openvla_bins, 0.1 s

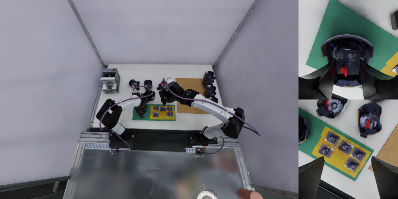R 130 -12 875, -32 -16 93, 89 -39 24, 86. L -70 86 1009, -18 17 97, 89 -39 24, 40. Camera 966, -3 -47 -88

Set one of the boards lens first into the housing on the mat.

128 128 127 129 128 127 254 128 128 128 128 128 128 155
